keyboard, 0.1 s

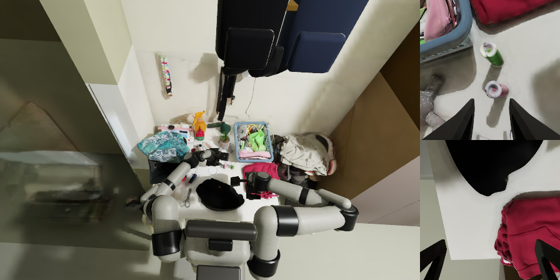R 232 1067 436, 0 100 -1, 4 1 100, 89. L 101 1142 637, 65 75 9, -20 29 -94, 34. Camera 1215, 2 82 57, 100 -3 0

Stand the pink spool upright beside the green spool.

L> a1 r1 w1 i2 e2 j3 z2
